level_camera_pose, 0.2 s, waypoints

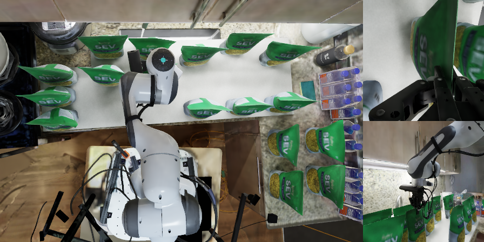R 98 1247 247, 0 99 13, -16 -13 98, 12. Camera 1520, 17 99 2, 99 -17 0
R525812312500599513484487598012

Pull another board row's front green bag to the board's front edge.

R525812310501599513483488598000
